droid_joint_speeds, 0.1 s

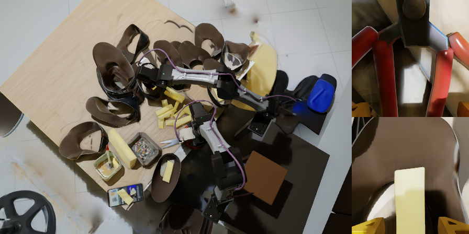R joints 20 146 134 -53 22 35, 573 -87 69, 51 -22 -83, -35 -94 3, 37. L joints -42 104 63 -48 -8 -91, 244 39 14, 10 10 -99, 76 -65 1, 62. Camera 199 292 1251, 13 -22 -97, -86 -51 0

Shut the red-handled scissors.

[0.00, -0.05, -0.04, -0.05, 0.00, 0.02, 0.60, 0.00, 0.00, 0.00, 0.00, 0.00, 0.00, 0.33]
